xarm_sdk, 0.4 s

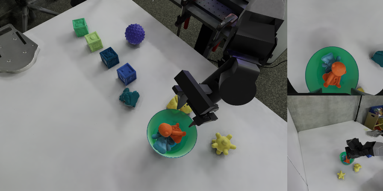R 550 200 140, 65 -16 -75, -24 -97 1, 57. Camera 756 258 627, -29 -34 -89, -75 66 -1
arm.set_servo_cartesian([549.9, 199.8, 140.5, 179.3, -41.8, -13.2])
arm.set_gripper_position(658)

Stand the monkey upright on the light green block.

arm.set_servo_cartesian([557.6, 196.1, 135.1, 179.3, -42.8, -15.4])
arm.set_gripper_position(655)
